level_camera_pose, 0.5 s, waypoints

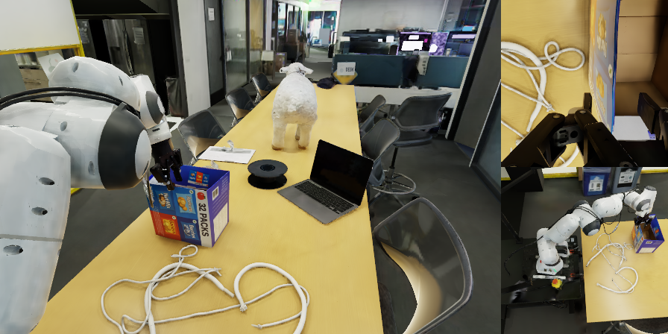R -252 472 842, 20 98 2, 30 -8 95, 50. Camera 706, 0 44 90, 100 1 0
R437618460520598502530492595050

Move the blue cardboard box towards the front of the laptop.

R437629462517598495528501596050
